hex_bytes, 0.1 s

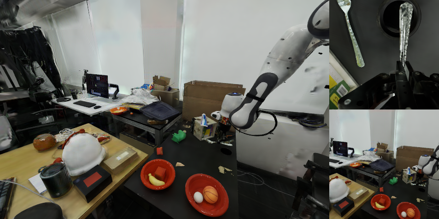R 370 483 652, 0 99 13, -19 13 -97, 7. Camera 563, 0 36 93, 100 -1 0

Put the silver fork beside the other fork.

81E7A38598028047C0FEC
